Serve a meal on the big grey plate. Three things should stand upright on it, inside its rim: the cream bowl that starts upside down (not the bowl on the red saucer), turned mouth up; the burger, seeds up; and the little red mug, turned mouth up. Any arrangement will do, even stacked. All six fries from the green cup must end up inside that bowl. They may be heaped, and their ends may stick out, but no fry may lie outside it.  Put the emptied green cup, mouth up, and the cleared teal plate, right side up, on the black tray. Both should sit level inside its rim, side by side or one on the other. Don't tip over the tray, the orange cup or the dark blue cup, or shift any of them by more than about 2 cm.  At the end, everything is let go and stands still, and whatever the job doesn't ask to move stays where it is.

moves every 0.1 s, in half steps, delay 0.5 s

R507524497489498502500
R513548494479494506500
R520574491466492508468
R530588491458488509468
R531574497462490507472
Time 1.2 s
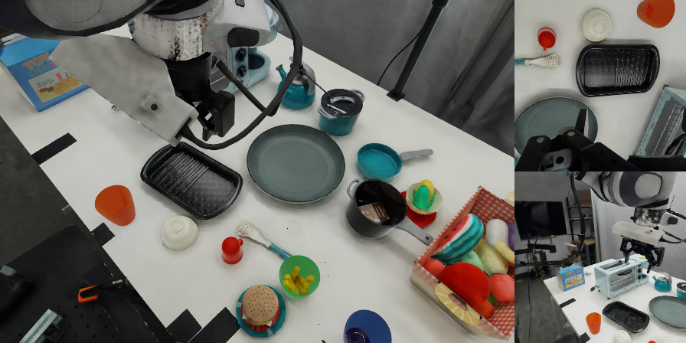C554 R475585338483596522418474551088e398500247

R535574500460490509483
R537574498456490508493
R533560498460492507500
R535566500460492507500
R537572498458492507500
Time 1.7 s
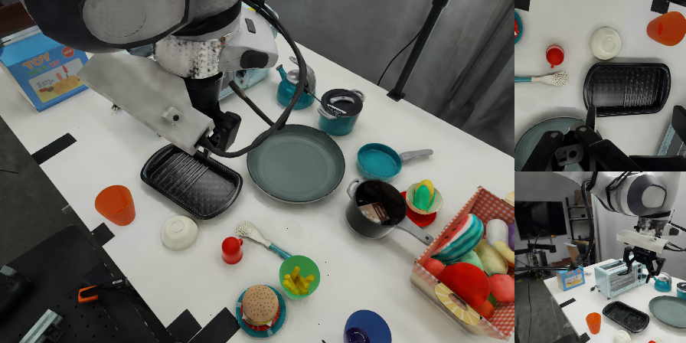C554 R476597336478597506417478551064e404500255

R533560498462492505500
R535568498458492507500
R537572498456492506500
R535560500460492505500
R536568502460492507500
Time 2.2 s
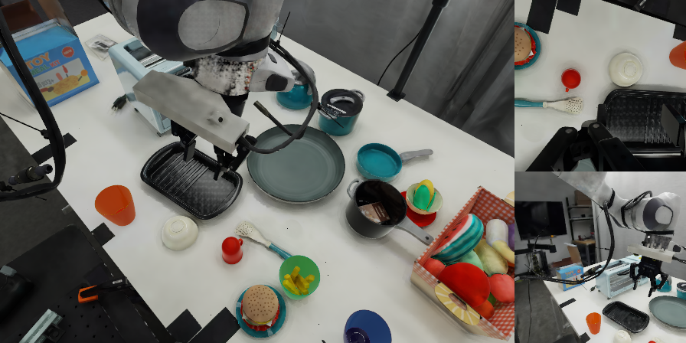C554 R480611334472595483415484549057e416504270

R536572500458490507500
R535560500462492505500
R536566500460492505500
R536564500460492505500
R536560502460492505500
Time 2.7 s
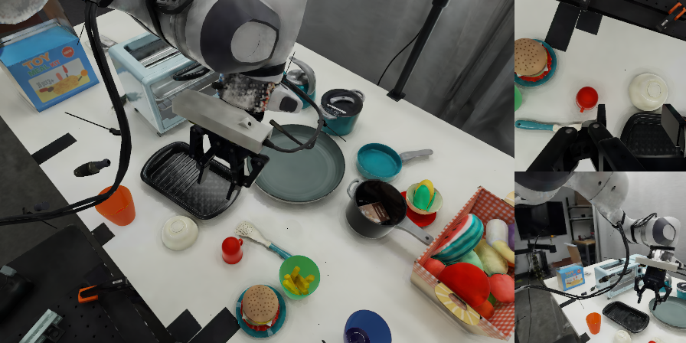C554 R483624332469588463413489547057e426512284

R532554502467494502500
R526546501473494501500
R523534498480496498500
R519520497484498499500
R517510497486498498500
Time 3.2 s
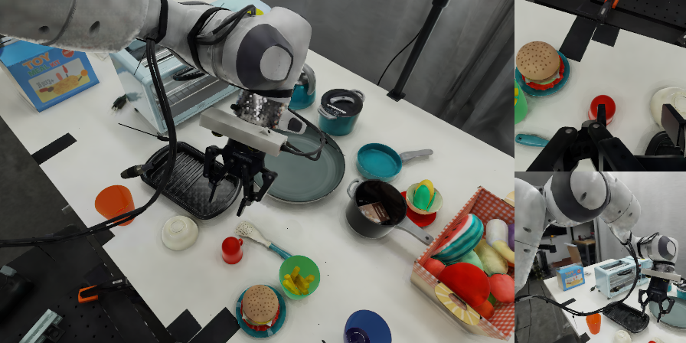C554 R487638330467574441410494543057e435527299

R516506499488498498500
R515506497488498498500
R515508497488498498500
R513508496488498498500
R513504498491498496500
